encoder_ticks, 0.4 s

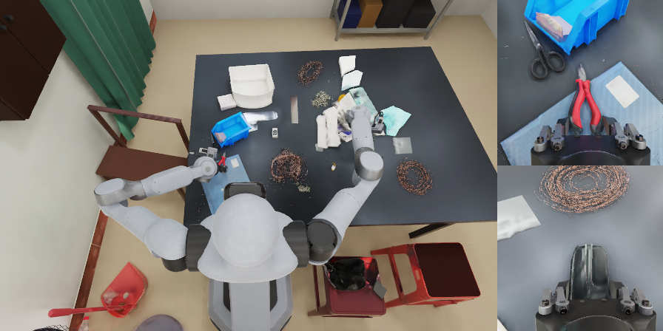R joints -166 -48 119 29 157 23 82, 509 -662 15, -28 -44 -85, -85 53 0, 58. L joints -4 -37 59 -115 -118 30 -59, 477 130 14, 45 -13 -89, -27 -96 0, 51. Camera -142 -8 1231, 46 -1 -89, -4 -100 -1
157,1502,3406,2375,3836,2312,2979,58,2001,1622,2715,745,710,2387,1372,51

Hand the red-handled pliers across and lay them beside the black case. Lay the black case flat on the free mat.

164,1509,3404,2387,3832,2314,2988,17,1989,1627,2715,739,696,2392,1368,10
